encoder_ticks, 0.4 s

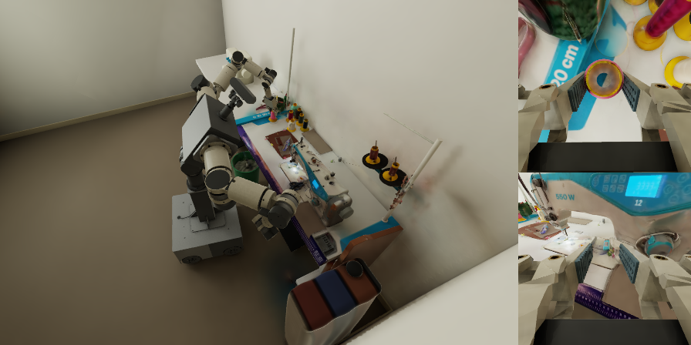R joints 45 49 76 116 -73 -86 -18, 560 -352 134, 79 51 -34, 54 -84 0, 36. L joints -74 56 52 -89 80 -59 100, 656 460 77, 26 20 -94, 58 -81 -1, 42. Base. Head 40 44. Camera 188 -1079 1254, 15 63 -76, 97 -22 0
2564,2605,2913,3362,1220,1067,1842,36,1204,2682,2638,1035,2955,1378,3187,42,0,0,2048,2503,2544

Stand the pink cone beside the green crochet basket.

2564,2605,2913,3362,1220,1067,1842,36,1200,2654,2611,960,3013,1363,3122,0,0,0,2048,2503,2544
